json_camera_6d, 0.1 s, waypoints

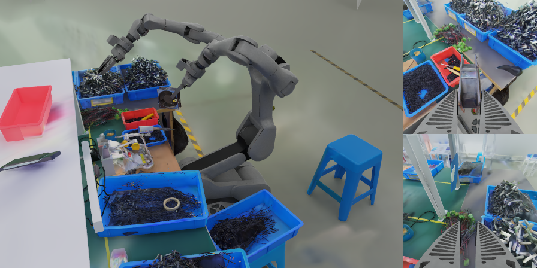R -573 -361 2032, -67 74 4, -50 -49 71, 34. L -146 -223 1965, -57 54 61, 33 -53 78, 51. Camera 1111, 0 -83 -56
{"right": {"position": [-0.573, -0.361, 2.032], "rotation": [-0.551, -0.457, -0.698, -0.498, -0.491, 0.715], "gripper": 0.034}, "left": {"position": [-0.146, -0.223, 1.965], "rotation": [-0.748, -0.652, -0.123, 0.334, -0.529, 0.780], "gripper": 0.051}}

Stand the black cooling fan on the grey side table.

{"right": {"position": [-0.573, -0.360, 2.033], "rotation": [-0.560, -0.456, -0.692, -0.490, -0.490, 0.721], "gripper": 0.034}, "left": {"position": [-0.153, -0.233, 1.977], "rotation": [-0.756, -0.642, -0.128, 0.319, -0.532, 0.784], "gripper": 0.010}}
